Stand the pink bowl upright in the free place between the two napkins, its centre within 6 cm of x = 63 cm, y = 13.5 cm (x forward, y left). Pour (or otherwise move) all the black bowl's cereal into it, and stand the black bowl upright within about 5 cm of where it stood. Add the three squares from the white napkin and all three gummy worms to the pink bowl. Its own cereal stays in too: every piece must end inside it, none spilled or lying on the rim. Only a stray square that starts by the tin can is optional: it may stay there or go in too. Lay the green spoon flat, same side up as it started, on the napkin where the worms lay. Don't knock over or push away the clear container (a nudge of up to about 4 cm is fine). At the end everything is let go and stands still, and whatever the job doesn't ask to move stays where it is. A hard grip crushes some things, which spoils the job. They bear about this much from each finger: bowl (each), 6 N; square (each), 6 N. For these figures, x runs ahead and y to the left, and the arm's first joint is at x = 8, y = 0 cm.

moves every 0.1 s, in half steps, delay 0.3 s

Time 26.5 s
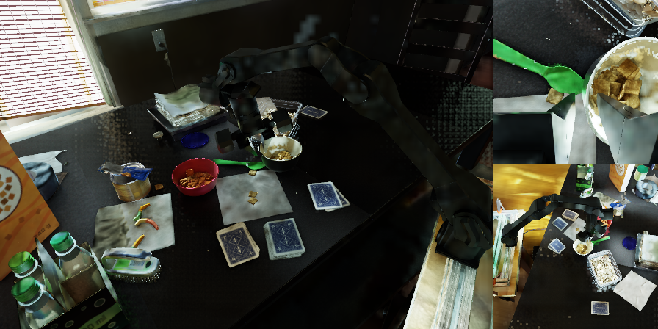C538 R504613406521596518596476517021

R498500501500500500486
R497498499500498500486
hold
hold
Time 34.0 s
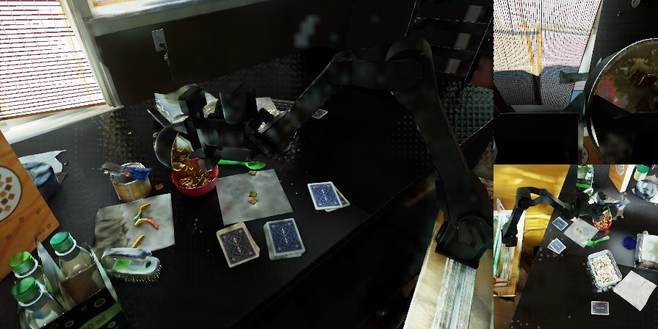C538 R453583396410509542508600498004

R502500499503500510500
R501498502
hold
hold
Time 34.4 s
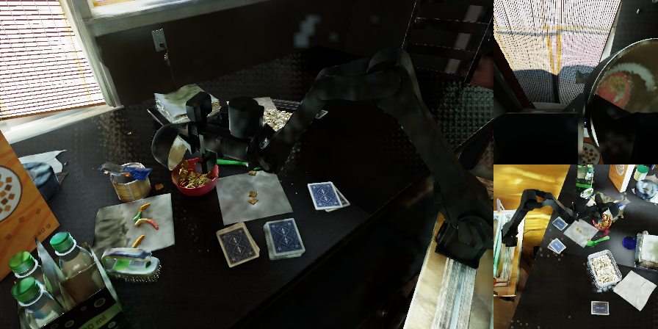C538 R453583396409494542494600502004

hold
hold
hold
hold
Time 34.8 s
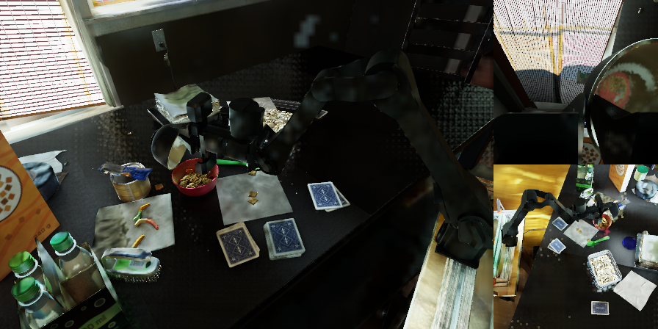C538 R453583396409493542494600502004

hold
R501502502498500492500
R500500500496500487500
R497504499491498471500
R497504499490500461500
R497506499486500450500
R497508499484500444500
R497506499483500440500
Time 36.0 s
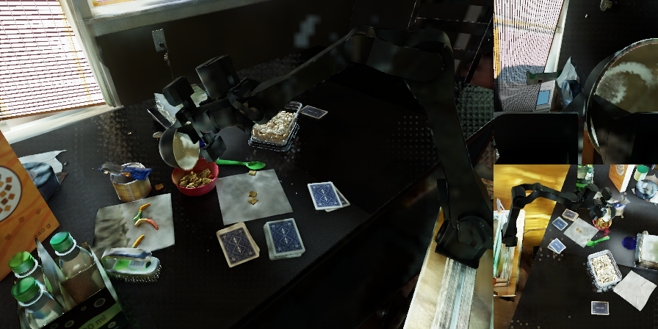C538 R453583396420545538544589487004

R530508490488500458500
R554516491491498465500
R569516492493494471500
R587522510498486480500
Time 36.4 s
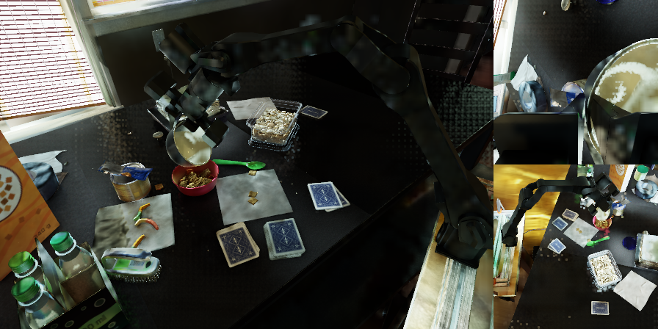C538 R455584395442575531573565478004

R600526524499480485500
R610532529501476489500
R611530531501474491500
R612530535502474493500
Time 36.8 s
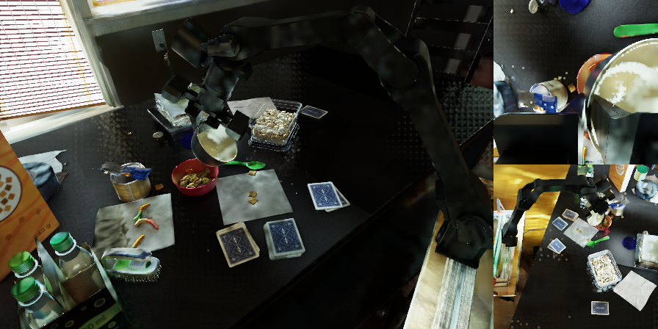C538 R470586395454585525584551481004

R612530533502474493500
R614530533501474491500
R614528533501474491500
R605534531501476491500
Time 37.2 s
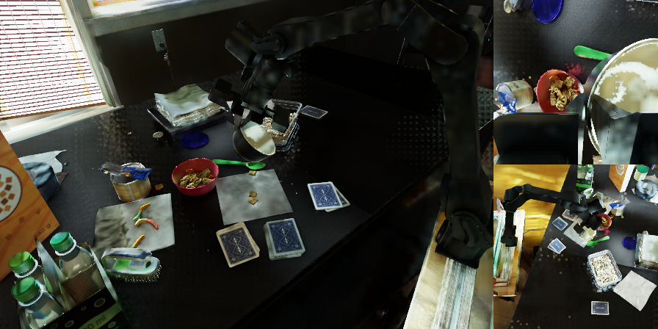C538 R492591402455587518588547496004

R600542529503476491500
R556560518503484484500
R517576507501494479500
R482562495503500465500
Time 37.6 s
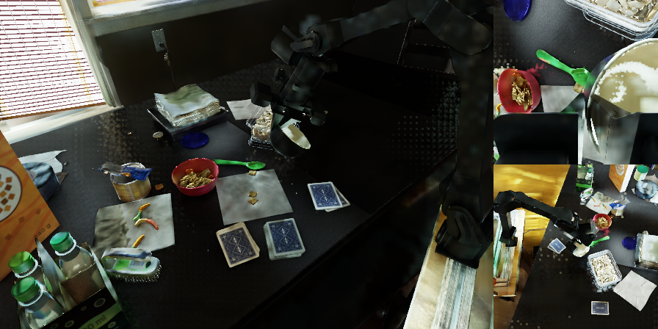C538 R514597409456589511590542512004

R474546492506502454500
R470530493510502446500
R475534493507504445500
R484532495507504449500
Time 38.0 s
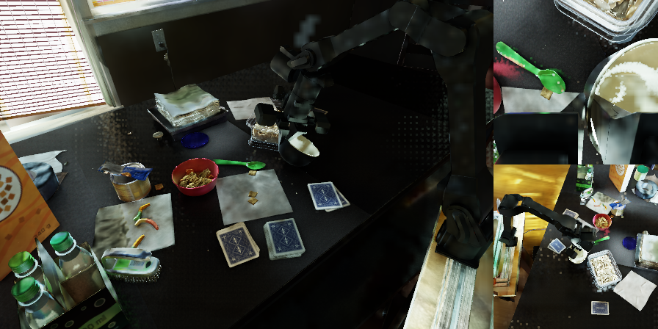C538 R516608411473596511595525518004

R485530492507502456500
R492524494504502467500
R496518495501500479500
R501510496499500490500
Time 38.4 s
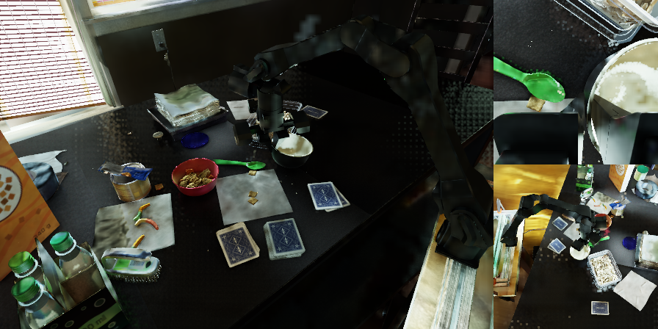C538 R511613410507598518598489518004

R501508496
R503506497
R503506497
R503506497
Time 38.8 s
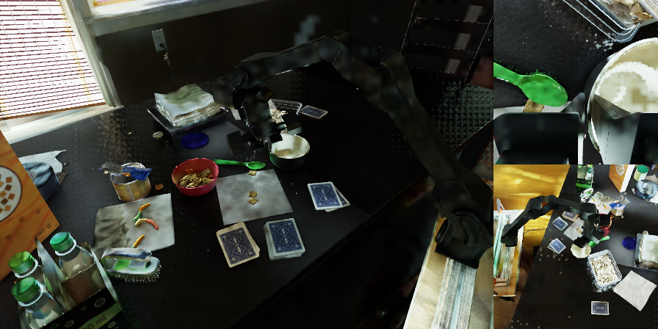C538 R510615409519596520596477518004

R503504497
R502504499
R501504497
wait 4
R502502499499500498514
R500500500500500500514
R500498500500500500508
hold
R496482499
R494468494
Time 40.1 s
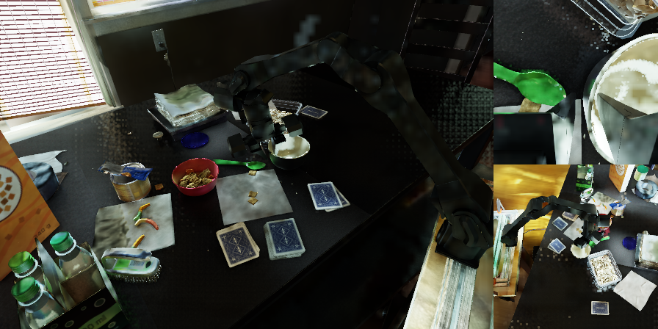C538 R510617409521596519595476518019

R490440489501504502500
R486422482
R473460448494524513500
R462508416487544523500
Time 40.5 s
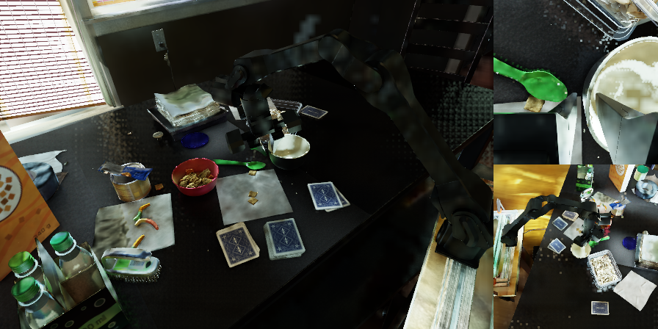C538 R509612408520596519596477517018

R458550409484554528508
R462560416485550526508
R469562430488542521507
R470556438490538520500
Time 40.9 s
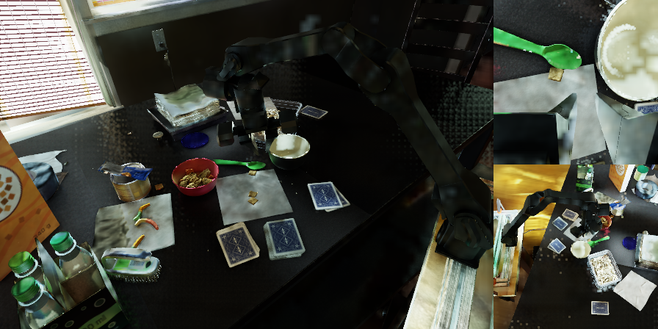C538 R505606399516598513599484502018

R481544460492526515500
R491534478494516508500
R496516493497506503500
R497504499
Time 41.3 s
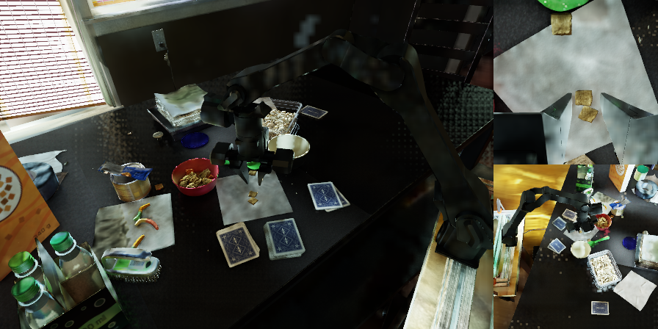C538 R499618384503600502596498472027

hold
hold
hold
hold
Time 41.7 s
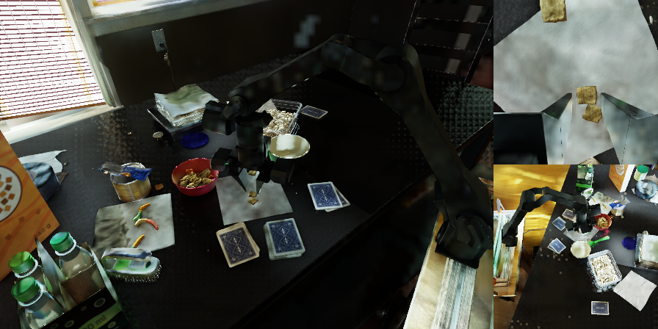C538 R498622381500600500594500465027

R501502497
R504506499503500501500
R503508497
R501508497
R499506498
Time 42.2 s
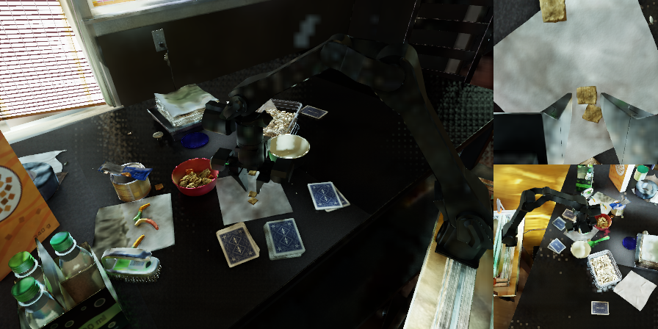C538 R498623381500600500594500465027

R500506500
R500508500
R500508500
R500506500
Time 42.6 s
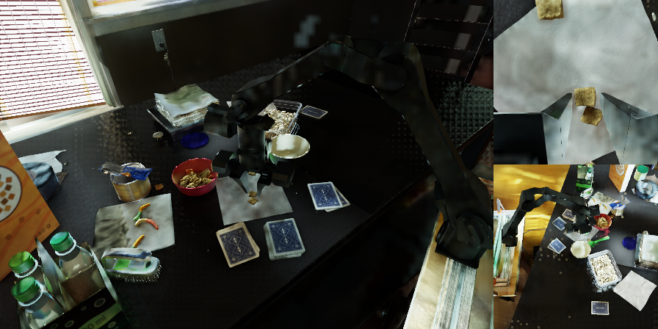C538 R498624381499600501594501465027

R500500500
R500500500
hold
hold
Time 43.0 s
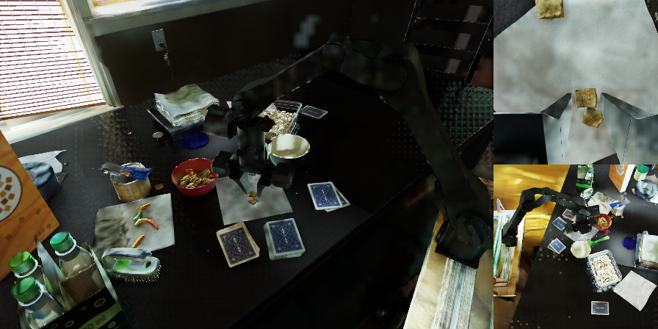C538 R498624381499600501594502465027

R500500500
R501498502
R500496500501500502488
R499498498500500500488
R499500498500500500495
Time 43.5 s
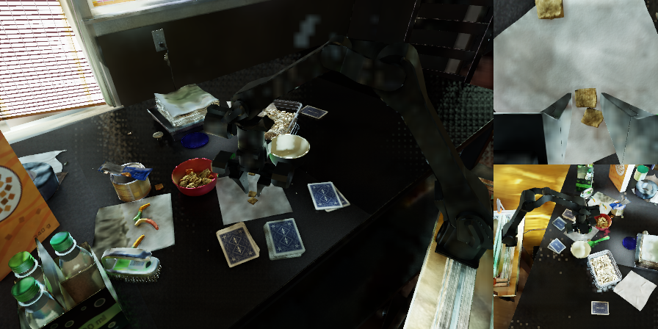C538 R498624381499600501594502465027

hold
R500492500
R500482500
R502466499
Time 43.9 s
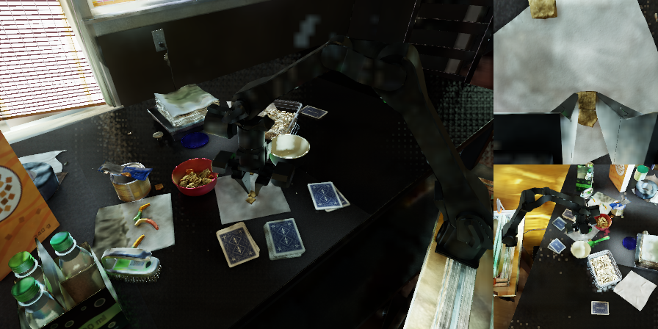C538 R498624381499600501594502465015

R502454499
R500468500
R499490498
hold
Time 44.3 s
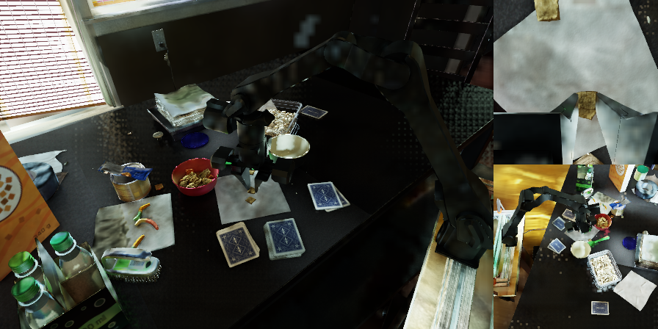C538 R498620381498600501594502465015

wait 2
R492498502503490501500
R485494507507482502500
R470488512513464502500
R459484511518452503500
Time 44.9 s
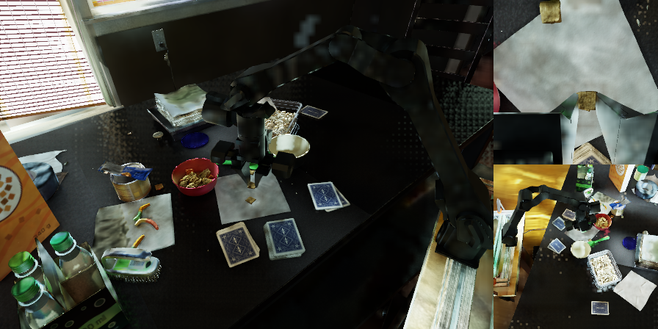C538 R498617381498600501594502466015

R446478515523434505500
R440476517525426507500
R437474520527422506500
R435474521527424506500
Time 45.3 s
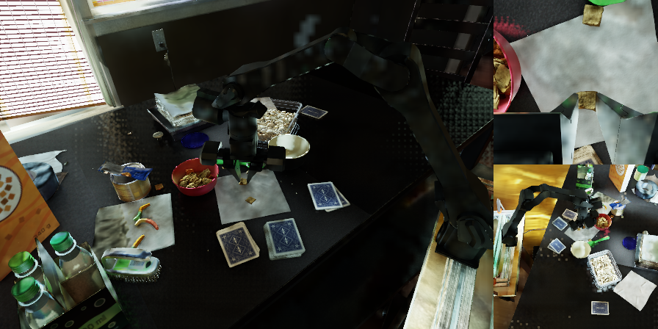C538 R491615383494599509600506493015

R437476520527424506500
R437476520527424506500
R448490515525434505500
R458502512520444504500
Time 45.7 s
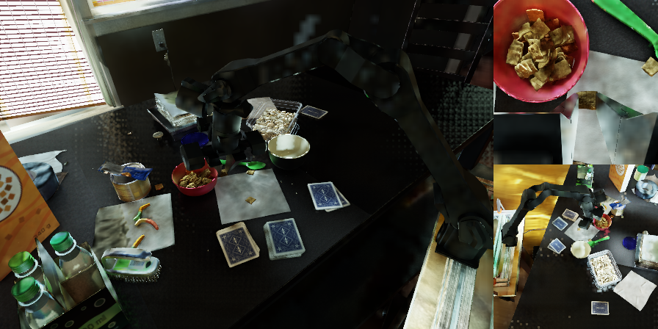C538 R478610387481596519588508546015

R475520506513462502500
R488528502509476501500
R498522501504490501500
R500510500
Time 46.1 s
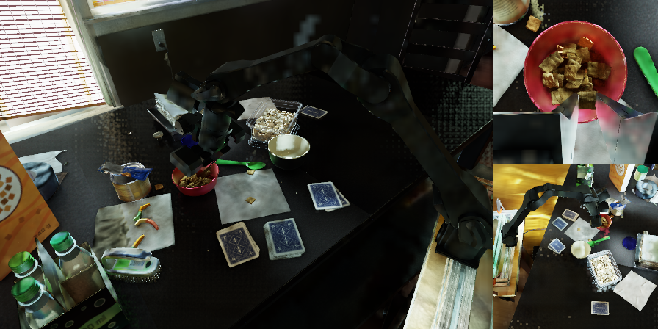C538 R469609390470593522562502578015

hold
hold
hold
hold
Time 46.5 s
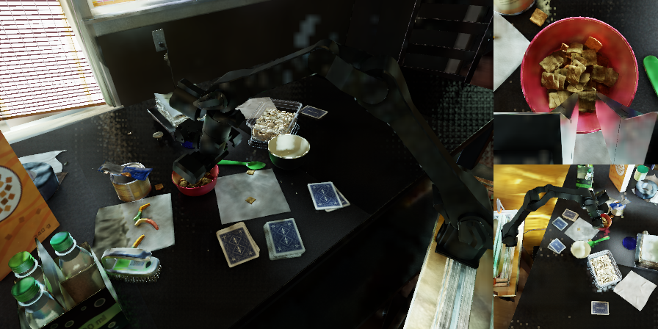C538 R467613390467592522553500585015

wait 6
R501500502499500498514
R500498500500500500514
R507486496497502497507
R516476491493504492500
R546488479486510483500
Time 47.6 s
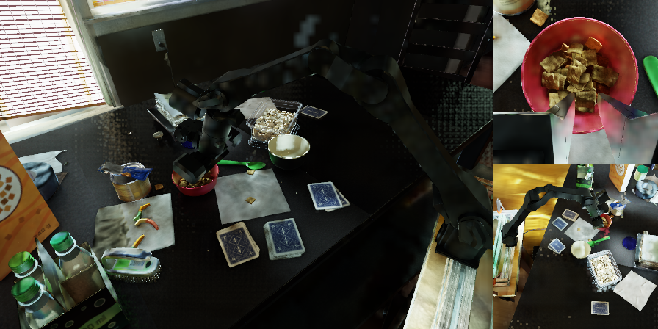C538 R467612390467592521553500585027

R575512465482514476500
R595532457479518473500
R598542453479518473500
R590546458479516475500
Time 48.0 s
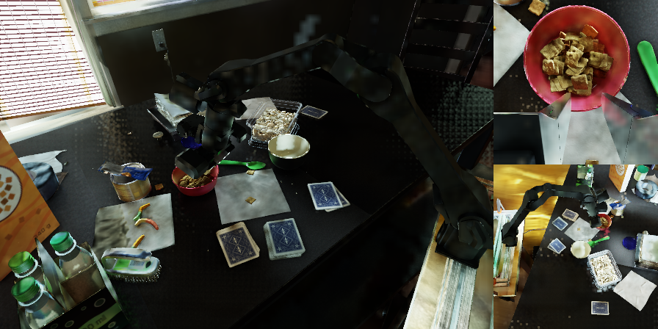C538 R473610387475595517557500582029

R578544462482512478500
R549534476489508485500
R527528487492506490500
R509514495496504495500
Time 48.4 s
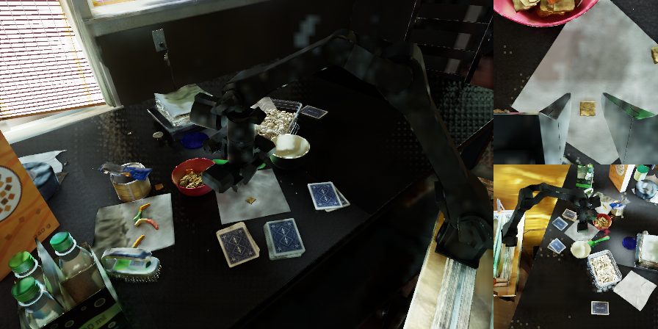C538 R492617378494600505566500575029

R504506499
hold
hold
hold
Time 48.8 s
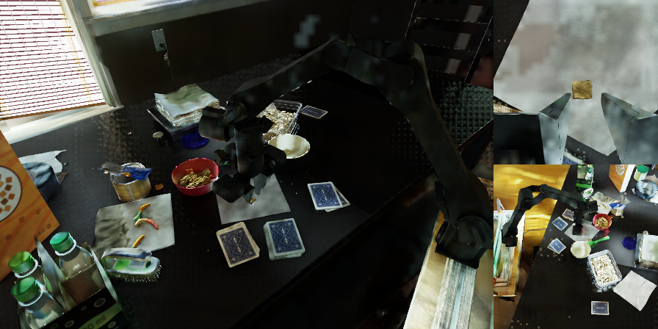C538 R497622376500600501569499573029

hold
R494504502499498503500
R490508503
R492512502
R496512501
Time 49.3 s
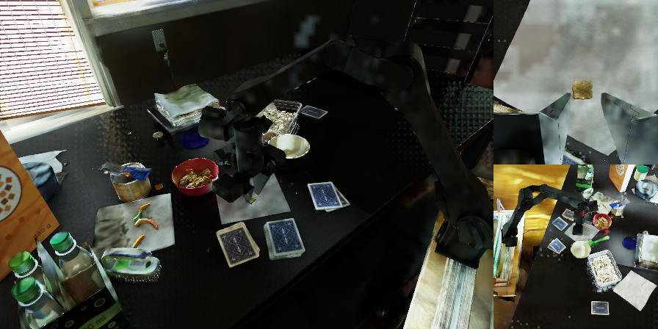C538 R497622376500600501569499572029

R498510501500500500486
R501504502502500499486
hold
hold
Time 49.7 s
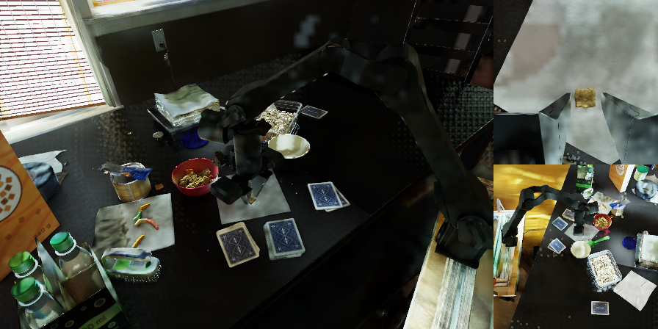C538 R496624376499600500569500573024

hold
hold
hold
hold
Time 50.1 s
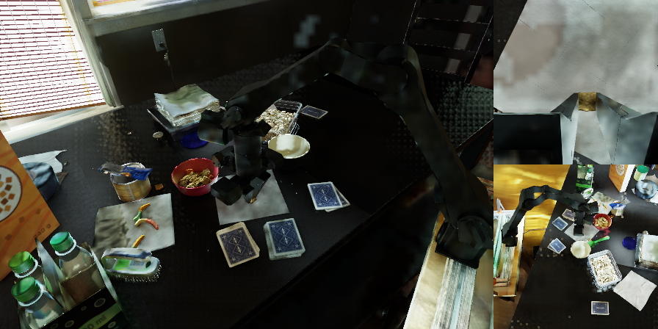C538 R496624376499600501569500573015

R500486500
R500470500
R500462500
R499464498
R500480500
R499490503
hold
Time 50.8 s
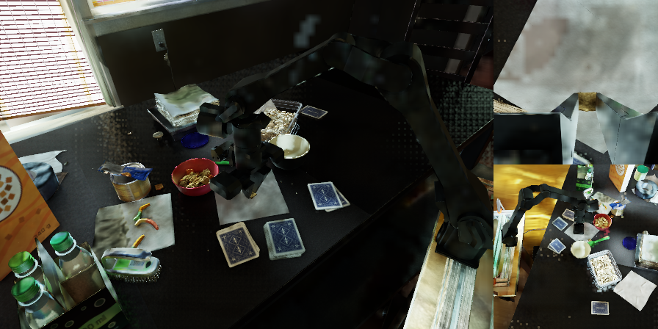C538 R496619376500600501568500573015

hold
hold
hold
R483492507502496506500
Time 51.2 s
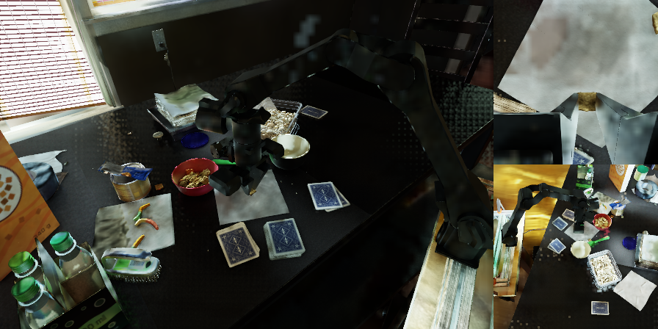C538 R496618376499600501568500573015

R466486513506494511500
R437476527513488521500
R416466538519484527500
R399460545523478532500
R392456550526478534500
R393458552526478534500
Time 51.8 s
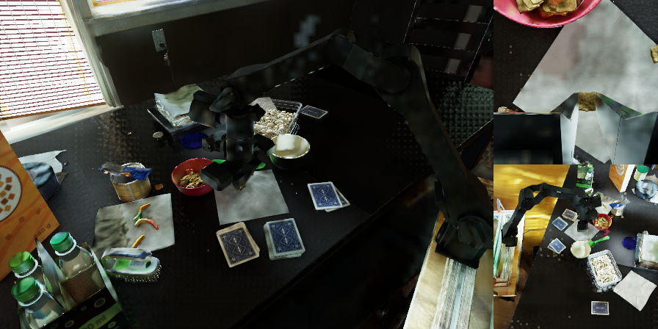C538 R487615380489599506564502576015

R394462549526478534500
R408488540523480531500
R421512534520482529500
R456530520512488517500
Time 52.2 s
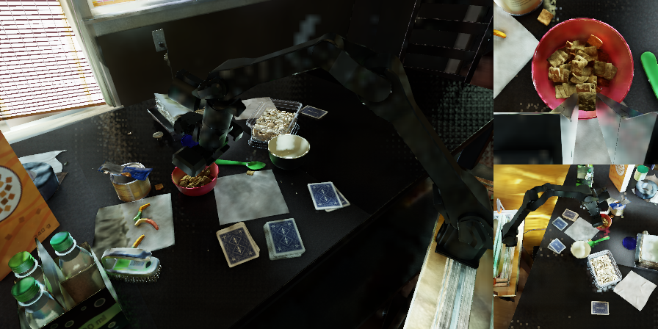C538 R466607390465592519551502586015

R484536509506494506500
R496520499
R498508501
hold
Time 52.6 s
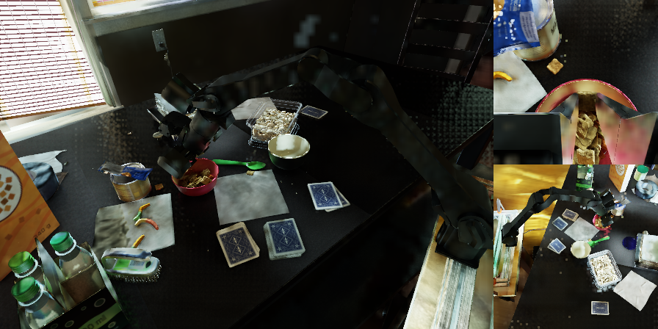C538 R453610395449582524541500591015

hold
hold
hold
hold
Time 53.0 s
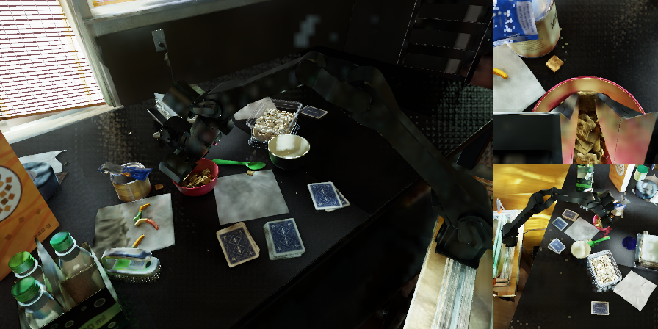C538 R453612395448582524541499591015

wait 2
R501498502500500500513
R500498500501500502513
R504480499496508501507
R507464502493518498500
R527460504488536495500
R549466507484552495500
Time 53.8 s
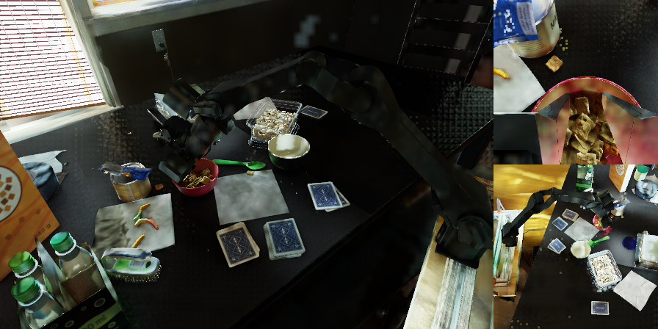C538 R453612395448582524541500591030

R576496513479570494500
R592520517477578493500
R600534516474582492500
R602532515474582492500
